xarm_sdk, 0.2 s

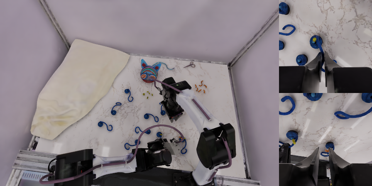R 291 -199 88, -6 -6 -100, 40 -91 3, 19. L 181 -130 39, 62 -47 -63, -78 -50 -39, 5. Camera 54 -30 864, 44 2 -90, 6 -100 1
right.set_servo_cartesian([291.4, -198.7, 88.1, 178.2, 4.4, 23.6])
right.set_gripper_position(186)
left.set_servo_cartesian([181.5, -130.2, 38.7, -148.5, -42.1, -79.8])
left.set_gripper_position(48)

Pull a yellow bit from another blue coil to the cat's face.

right.set_servo_cartesian([256.5, -170.1, 87.6, 179.9, 5.3, 21.8])
right.set_gripper_position(197)
left.set_servo_cartesian([181.2, -130.1, 38.5, -148.5, -42.1, -79.8])
left.set_gripper_position(0)
